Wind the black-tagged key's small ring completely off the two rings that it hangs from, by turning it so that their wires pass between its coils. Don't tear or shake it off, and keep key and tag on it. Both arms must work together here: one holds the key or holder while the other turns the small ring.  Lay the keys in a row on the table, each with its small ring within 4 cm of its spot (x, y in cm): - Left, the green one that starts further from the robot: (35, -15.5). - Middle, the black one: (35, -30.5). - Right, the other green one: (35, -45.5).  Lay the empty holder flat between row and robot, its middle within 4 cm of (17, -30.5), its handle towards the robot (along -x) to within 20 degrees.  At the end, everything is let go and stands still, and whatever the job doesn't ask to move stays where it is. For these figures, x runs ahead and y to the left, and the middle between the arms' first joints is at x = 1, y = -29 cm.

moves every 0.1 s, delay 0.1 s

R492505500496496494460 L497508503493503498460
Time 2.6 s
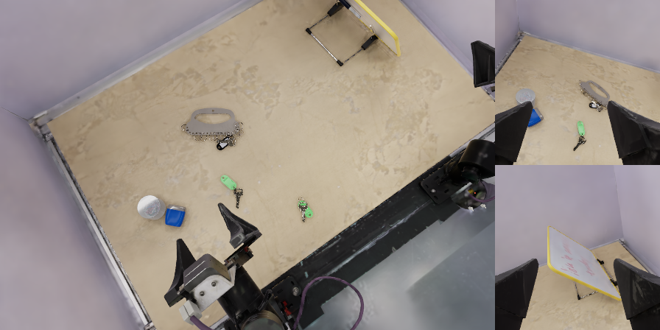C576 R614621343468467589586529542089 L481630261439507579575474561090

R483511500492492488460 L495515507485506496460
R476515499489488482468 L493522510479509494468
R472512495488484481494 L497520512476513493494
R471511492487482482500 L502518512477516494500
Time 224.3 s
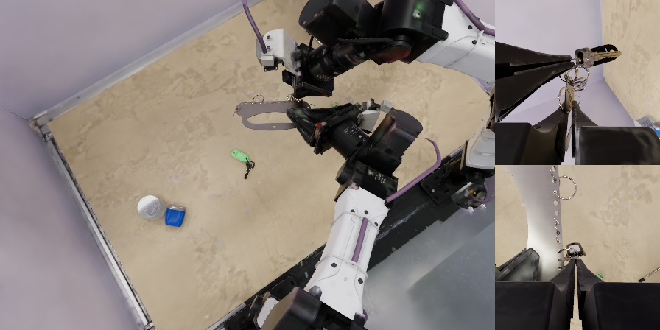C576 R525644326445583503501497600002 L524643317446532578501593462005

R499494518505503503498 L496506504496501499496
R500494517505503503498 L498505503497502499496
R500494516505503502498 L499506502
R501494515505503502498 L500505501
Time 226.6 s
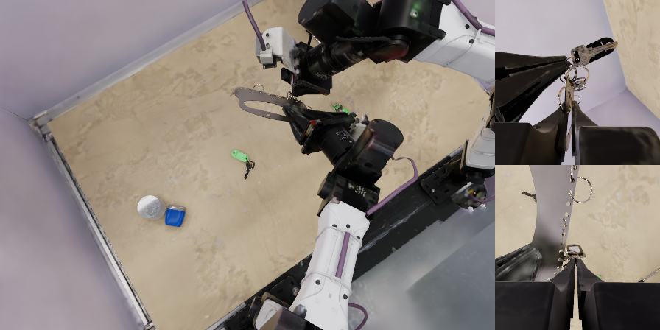C576 R525645327444583504502497600002 L523643319459533585476586455005

R502492512505502501498 L498498498502499507496
R502492512505502501498 L497500498503497504496
R502493512505502501498 L497500498503497503496
R502493511505502501498 L497500497503497502496
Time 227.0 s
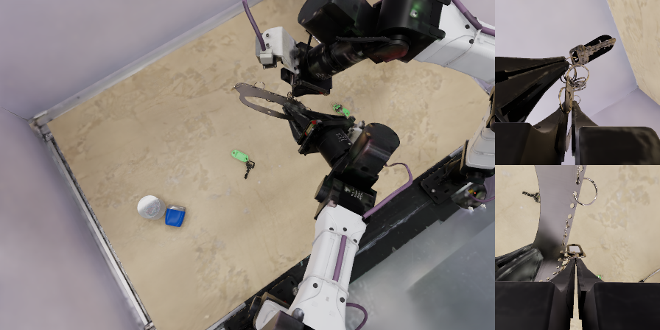C576 R525645327444583503502497600002 L523642319460533586469583454005

R502492511505502501498 L497500497503497502496
R502492512505502501498 L497500497503496502496
R502493511505502501498 L497500497503496503496
R502492511505502501498 L497500497503497503496
R502492511505502501498 L497500497503497503496
R502492511505502501498 L497500497503496502496
R502493511505502501498 L497500497503496502496
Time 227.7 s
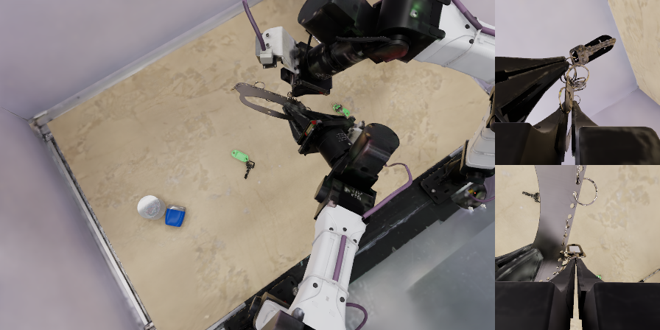C576 R525645327444583504502497600002 L523642319460532586469583454005

R502493511505502501498 L497500497503496502496
R502493511505502501498 L497500497503496503496
R502493511505502501498 L497500497503496502496
R502493511505502501498 L497500497503497502496
R502492511506501507498 L496502498506493500496
R503492511506499513498 L494504498509489497496
R503491511507498518498 L493506499512485495496
R503488511507497520498 L493506499514482493496
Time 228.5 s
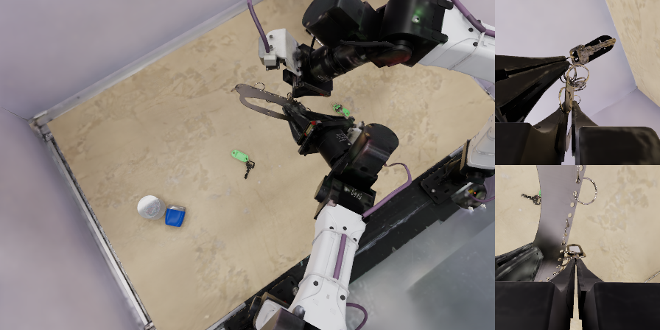C576 R525646327441581504502496600002 L523643319460533586470583454005

R500486509505497517498 L491504498513483495496
R499484506504497513498 L491501496510485497496
R498482505503498509498 L491498495508488499496
R500483505503498506498 L492498495506490500496
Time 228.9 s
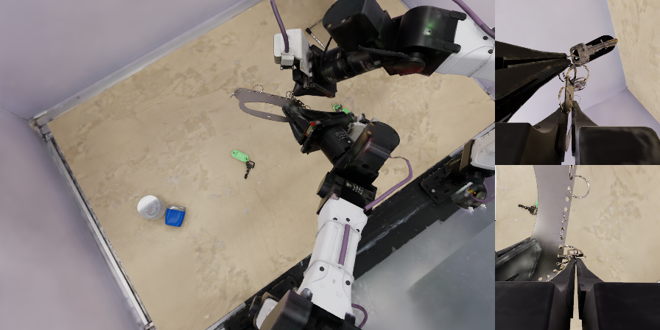C576 R525647329430572506501493600002 L523645320455529585479589459005

R502485505503499504498 L494499496505491501496
R504486505503500504498 L495500497504492502496
R504486506503500503498 L495500497504493502496
R505486506503500503498 L495501497503493502496
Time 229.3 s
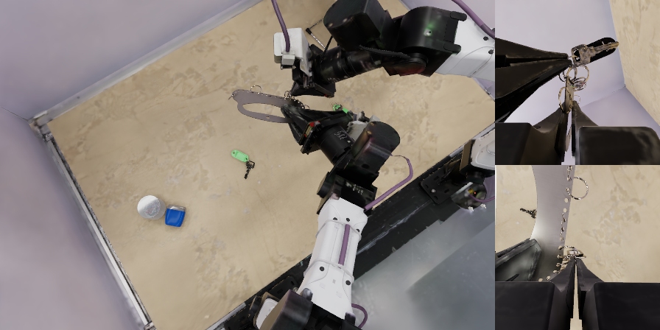C576 R524646329429570505500493600002 L522645320454528584481590460005

R505487506503500503498 L495501497503493502496
R505487506503500503498 L496501497503493502496
R505487506503500503498 L496501497503493502496
R505487506503500503498 L496501497503493502496
R505487506503500503498 L496501497503493502496
R505487506503500503498 L496501497503493502496
R505487506503500502498 L496501497503493502496
R505487506503500502498 L494504497504494498496
R505487506503500503498 L493507498504495494496
R505487506503500503498 L493509498504496492496
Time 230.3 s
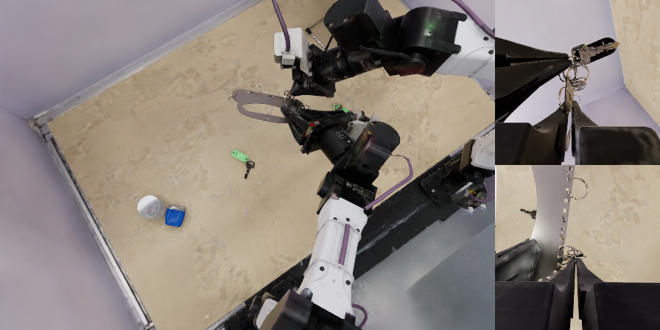C576 R524646329429570505500493600002 L522645320453527584482590461005

R505487506503500502498 L493512498504498491496
R505486506503500503498 L494514499503500490496
R505486505503500503498 L495516499503501489496
R505486504502500503498 L495515498502500492496
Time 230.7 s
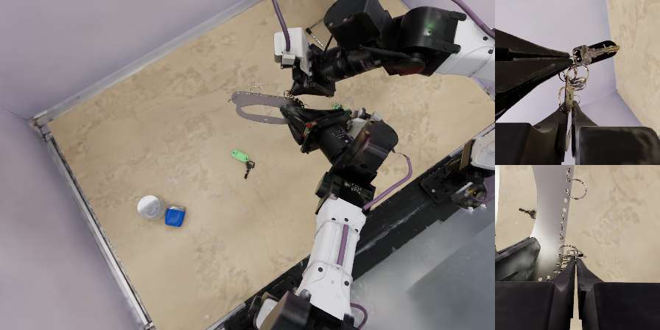C576 R524647329429570505500493600002 L522645320455528585489593464005

R504486503502500503498 L496515497500499495496
R504486503502500503498 L496514497
R504486503502500503498 L496514496
R504486503502500503498 L496514496
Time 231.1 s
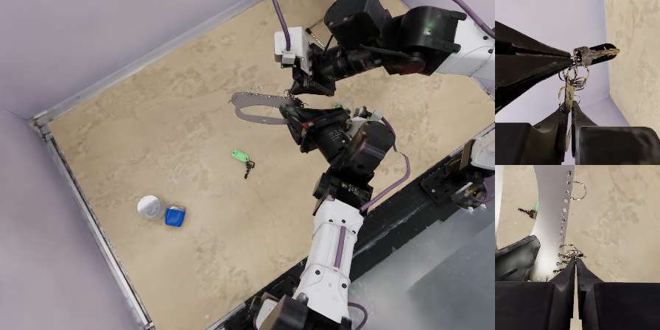C576 R525647329429570506500492600002 L522646320458529586496594467005

R504486502502500503498 L496514496
R504486502502500503498 L496513496
R504486502502500503498 L496513496
R504486502502500503498 L496513496
R504487502502500502498 L496513496
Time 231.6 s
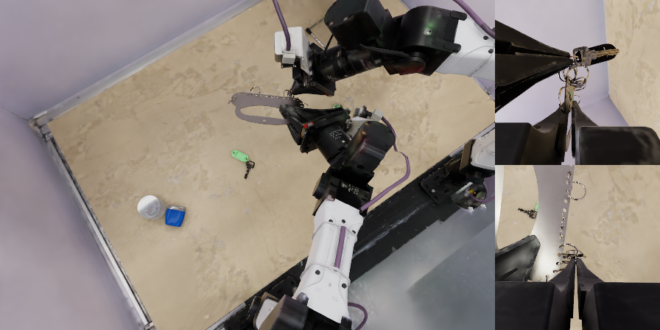C576 R525647329429570506500492600002 L522646320458529586497594467005

R504487502 L496512496
R504488502 L496511497
R503488502 L496510497497499502496
R503488502 L496510497497499502496
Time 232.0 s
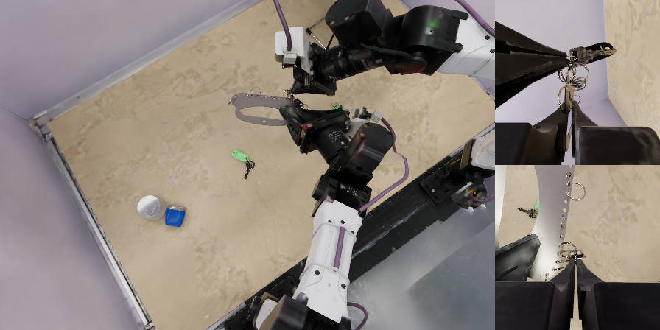C576 R525646329429570506500492600002 L522646320459528587497595468005

R503489502 L496510497497499502496
R503489502 L496510497496499502496
R502489502 L496510497496498503496
R502489502 L496510497496498503496
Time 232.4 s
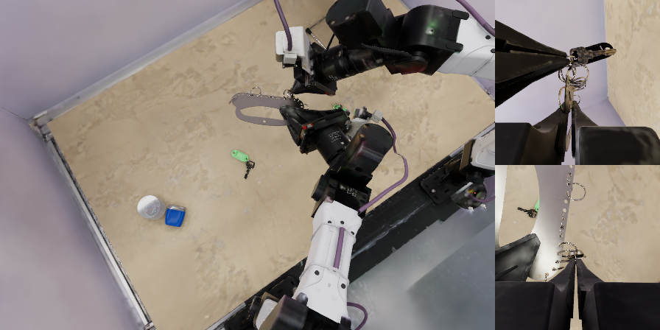C576 R525646330429570506500492600002 L522646320459528587498595469005

R502489502 L495510497496498503496
R502489502 L495510497496498503496
R502489502 L496510497496498503496
R502489502 L495513497497499500496
R502489502 L494516497498500496496
R502489502 L494517497498500496496
R502488502 L494519497498500494496
R501488502501501503498 L494521498497500494496
R502488502501501503498 L494522498497500495496
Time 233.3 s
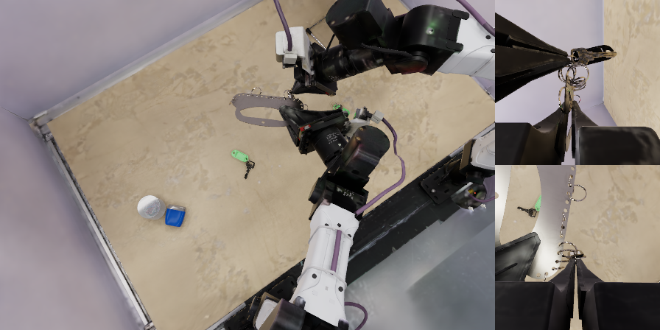C576 R525646329429570506500492600002 L522647320462528588503596471005

R501488502501501503498 L495521497496500497496
R501488502501501503498 L495520497495499499496
R501488501501500503498 L495519497494499501496
R501488501501500503498 L495519497493499502496
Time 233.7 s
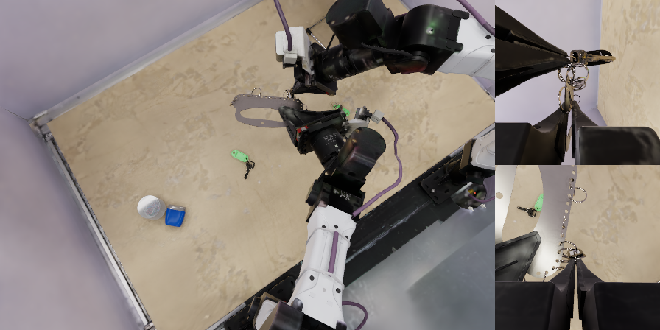C576 R525646330429570506500492600002 L521648320465527589509596474005

R501488501501501503498 L495518497493499502496
R501488501501501503498 L494518497493499503496
R501488501501501503498 L495518497493499503496
R501488501501500503498 L495518497493499503496
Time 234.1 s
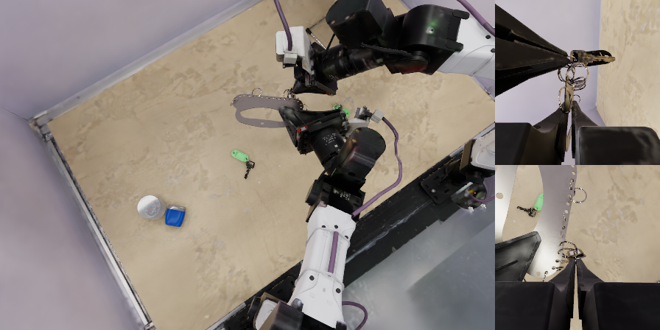C576 R525646330429570506500492600002 L522648320465528589509596474005

R501488501501500503498 L494518496493499503496
R501488501501500503498 L494518496493499503496
R501488501501501503498 L495518496493499503496
R501488501501501503498 L495518496493498503496
R501488501501501503498 L494518496493498503496
R501485501501500503498 L494517496493499502496
R501482501501500503498 L494517496493499502496
R501481501501501503498 L494516496493499502496
R501478501501501503498 L494515496493499501496
R500474501501500503498 L494514496493499501496
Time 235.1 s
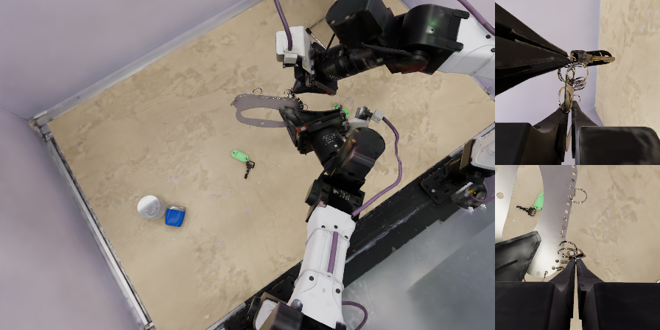C576 R526646330429571506500492600002 L522648321466528590511596474005

R500473501501500504498 L493514496493498501496
R499475501501500504498 L493515496492498502496
R498480501501500504498 L492517497492497503496
R498481502501501504498 L492518497491498503496
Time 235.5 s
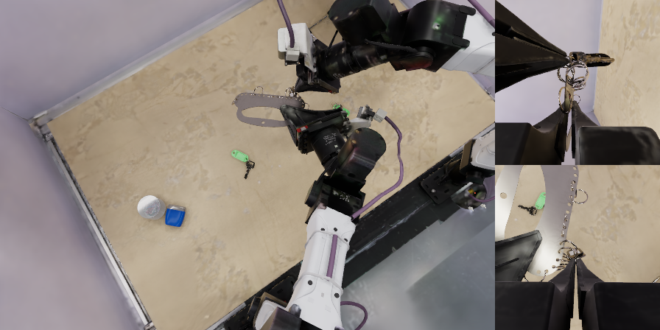C576 R526644330430571506500492600002 L522647321467527591513596476005

R497481501501500504498 L492518497491497504496
R497481501501500504498 L492518497491498504496
R497481501501500504498 L492518497491497504496
R497481501501500504498 L492518496491497504496
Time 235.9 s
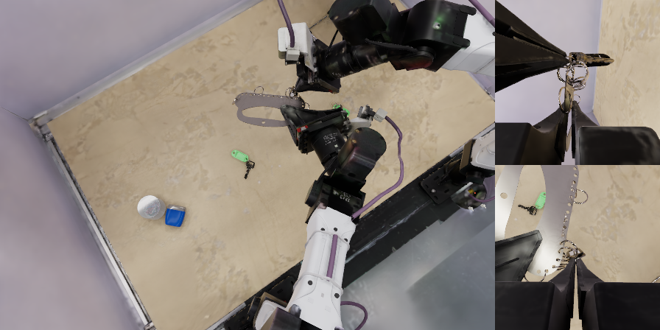C576 R526644330430571506500492600002 L522647321468527591514596476005

R497481501501500504498 L491518496491497504496
R497481501501500504498 L492518496491497504496
R497481501501500504498 L491518496491497504496
R497482501501500504498 L491518496491498504496
R497482501501500504498 L491519496491498505496
R497482501501500504498 L491519496491498505496
R500500500500500500498 L500500500500500500496
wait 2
L499504500
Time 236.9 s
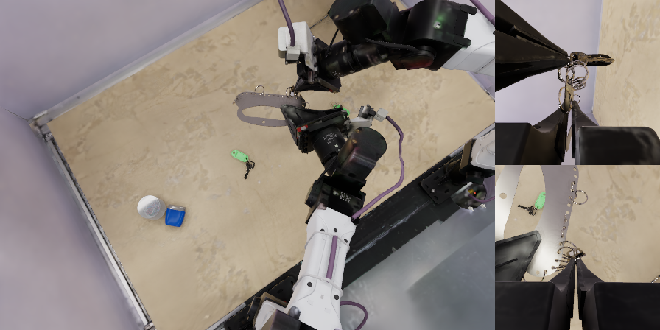C576 R526644330430571506500492600002 L522646321468527591514596476005

L499504500
L499504500
L499504500
L499504500
L499504500
L498505498499498500496
L497506496500497499496
L496507494500496497496
L495508493501495497496
L494511494505494494496
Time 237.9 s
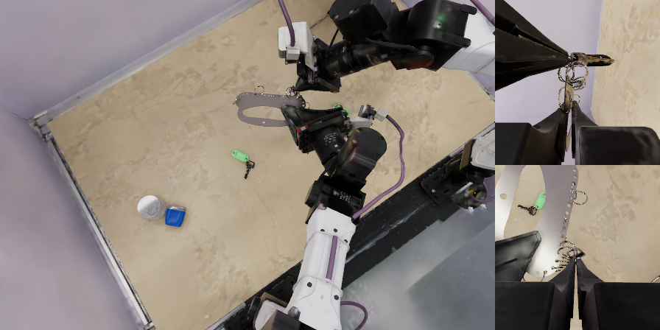C576 R526644330430571506500492600002 L522646321468527591517596477005

L494513495508494493496
L494514495509494493496
L494515496509494493496
L494516498509494492496
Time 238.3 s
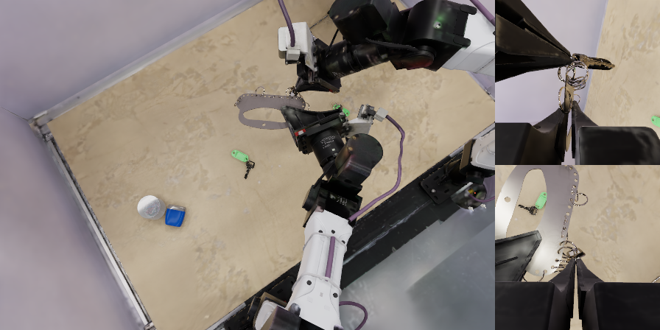C576 R526644330430571505499492600002 L522647320469521593525596486005

L495517499509493492496
L495516499506494495496
L494514498503494497496
L494511497500495499496
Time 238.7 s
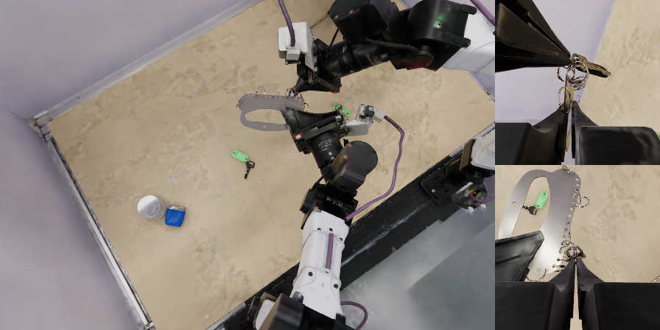C576 R527644330430571505500492600002 L523649321469515594532595495005

L494511496499495500496
L494512496498495501496
L494512496498495502496
L494512496498495502496
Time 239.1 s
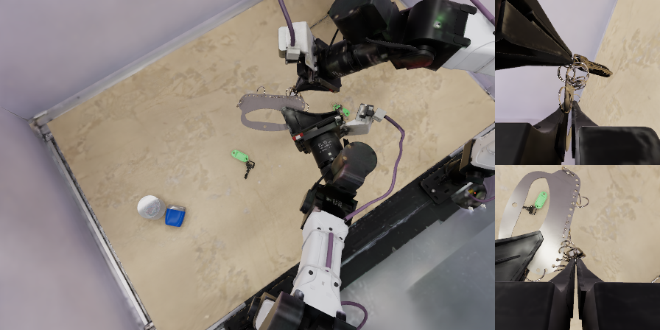C576 R527644330430571506500492600002 L523649321469514594534594497005

L494511496497496502496
L494510496497496502496
L494510496496497502496
L494510496496497502496
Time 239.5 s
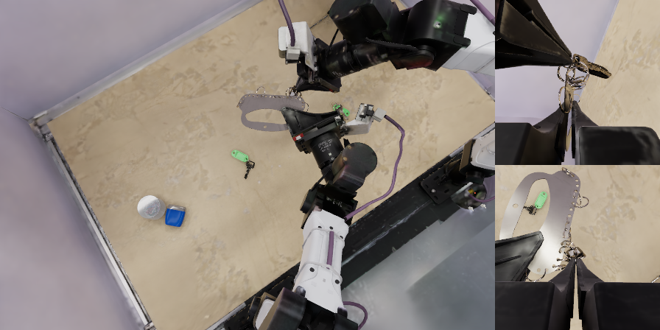C576 R527644330430571506500492600002 L523649321468513594534594499005

L494510496496497502496
L494510496496497503496
L494510496496497503496
L494510496496497503496
L494510496496497503496
L494510496496497503496
R500499500500500504498 L493512497498497502496
R500499500501500508498 L491515497500496501496
R500498499501500508498 L492514497500496501496
R500490499501500508498 L492507498501496501496
R499482500501500507498 L492500498502496501496
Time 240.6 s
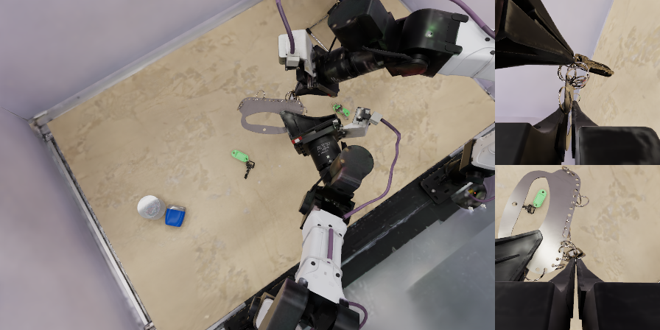C576 R527649330429571506500492600002 L523653321468514594534594498005

R500483500500500506498 L492500498501497501496
R500485500500500505498 L492502498500497502496
R501486499500500505498 L493503498499497502496
R501486499500500505498 L493503498498497502496
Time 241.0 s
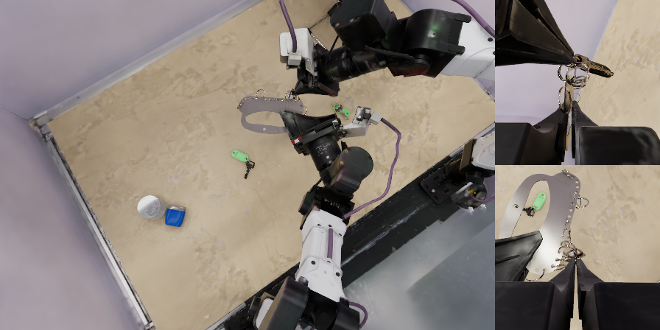C576 R527648330428569506500491600002 L523652321467512594535594501005

R501486499500500505498 L492503498498497502496
R501486499500500505498 L493503498498497502496
R500487500500500504498 L493503498498497502496
R500488500500500504498 L492503498498497502496
R500488500500500504498 L493504498498497502496
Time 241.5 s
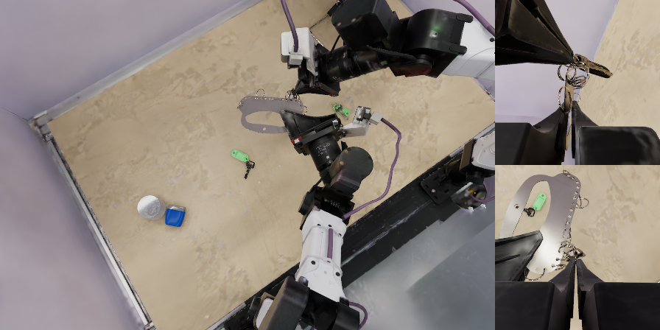C576 R527647330428569506500491600002 L523652321467511594536593501005

R500489500500500504498 L493504498498497502496
R500490500500500503498 L493504498497497503496
R499492500 L492506498497497503496
R499493500 L492507498496497503496
